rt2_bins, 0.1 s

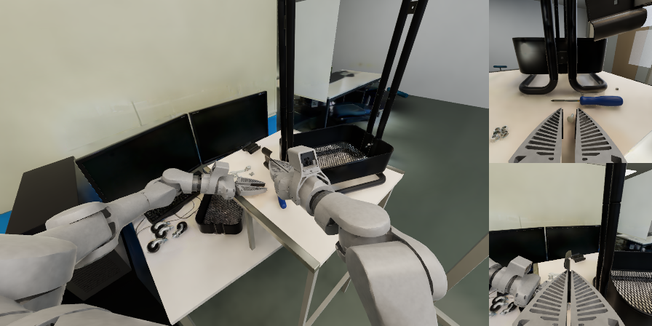R 540 80 188, 85 47 -26, 48 -88 1, 2. L 617 132 15, 33 -90 -30, -94 -34 0, 23. Base. Head 13 36. Camera 46 35 547, 79 22 -58, 20 -98 -9

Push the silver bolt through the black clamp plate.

0 128 128 128 128 128 128 255 128 128 128 128 127 127 241 128 128 128 128 128
